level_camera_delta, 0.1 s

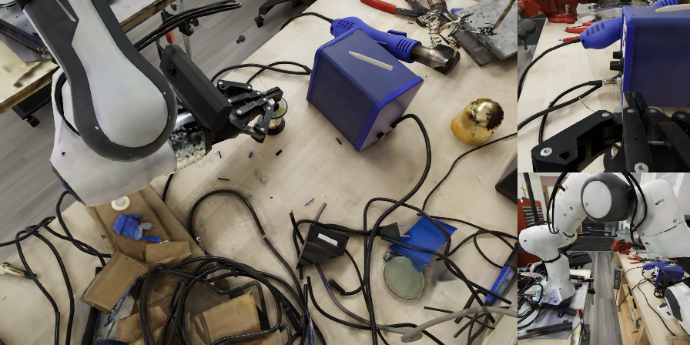R 26 473 384, 76 24 60, 62 3 -79, 4. Camera 555, 0 89 45, 100 0 0

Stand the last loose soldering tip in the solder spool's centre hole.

R497508499497499500496
